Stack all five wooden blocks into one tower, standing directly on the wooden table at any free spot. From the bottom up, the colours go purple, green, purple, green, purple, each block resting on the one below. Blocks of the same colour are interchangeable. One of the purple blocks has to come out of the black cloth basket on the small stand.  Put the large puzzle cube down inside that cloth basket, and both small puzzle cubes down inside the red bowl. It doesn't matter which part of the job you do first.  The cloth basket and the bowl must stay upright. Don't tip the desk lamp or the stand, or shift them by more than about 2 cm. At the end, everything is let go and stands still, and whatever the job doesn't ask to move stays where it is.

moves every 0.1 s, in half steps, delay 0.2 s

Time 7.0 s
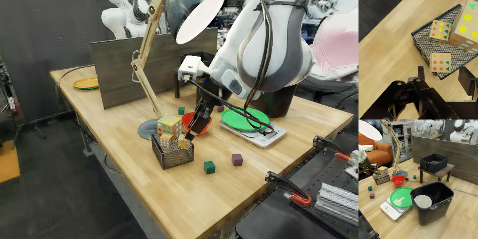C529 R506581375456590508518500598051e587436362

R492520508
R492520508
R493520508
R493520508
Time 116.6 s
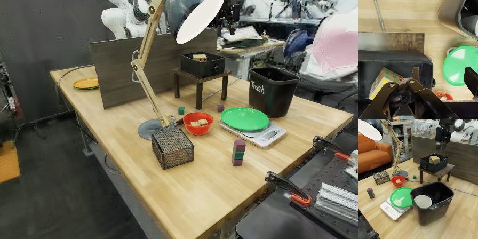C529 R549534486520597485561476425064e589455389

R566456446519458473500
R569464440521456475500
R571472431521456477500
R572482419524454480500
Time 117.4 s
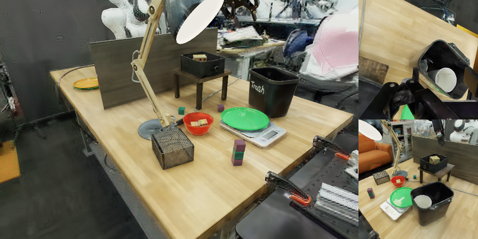C529 R568522477551584518577465447064e595435366

R537530400520468500500
R529540401523466501500
R520538414521470503500
R510550408520468506500
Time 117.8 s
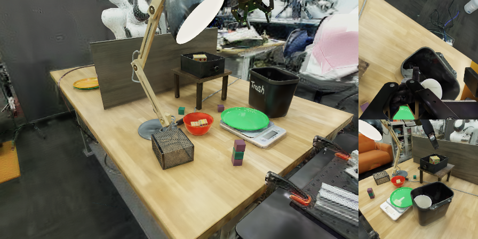C529 R576523467552577536583463458064e604428351

R502558407522466505500
R496556415520470506500
R485566413518470508500
R473570416517468511500
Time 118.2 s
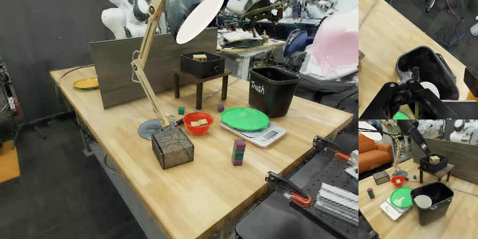C529 R579529459548571552588464468064e610425342

R468570421517468511500
R461576425513468512500
R454578430511468514500
R447580436509468514500
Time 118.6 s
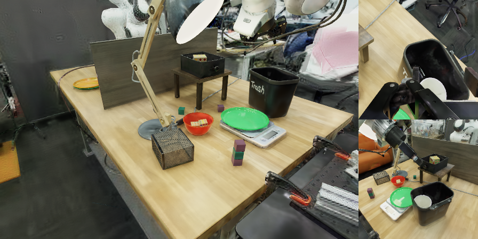C529 R576538451539565565592467479064e612425337

R440582444507468515500
R433588449503470514500
R428592454501470514500
R422592462497472513500
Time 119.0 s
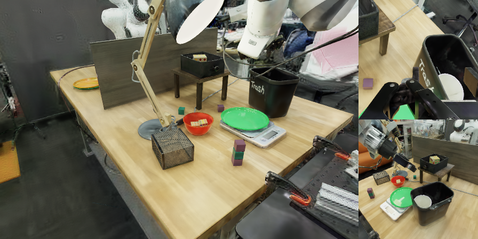C529 R570548445525560576595470493064e610425339

R418592465495472513500
R416590471493472514500
R411586479491472514500
R408586483488474513500
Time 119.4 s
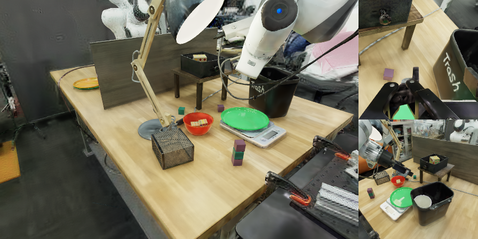C529 R560558442511558581596473507064e604426346

R409586485486474511500
R405584488482474512500
R406584490480474511500
R408582492477476509500
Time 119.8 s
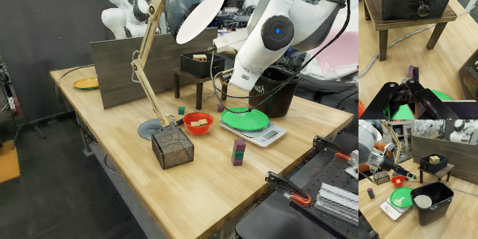C529 R548567442496558581595476521064e597430355

R407580494475476510500
R407578496473478508500
R407576498471478508500
R408572502469478507500
